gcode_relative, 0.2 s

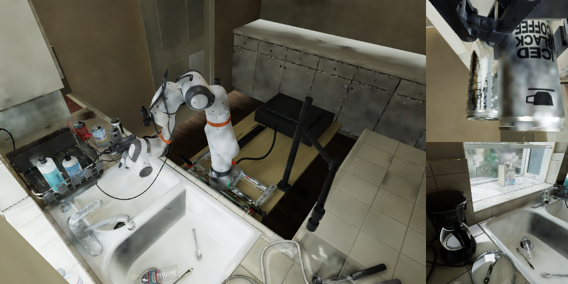R 327 -484 92, -13 -99 -10, 99 -13 1, 57. Camera 741 616 1001, -56 -51 -66, -67 74 0

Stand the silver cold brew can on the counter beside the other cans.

G91 G1 X-0.7 Y-4.7 Z-4.7 A-0.4 B0.4 C0.4 S56.6
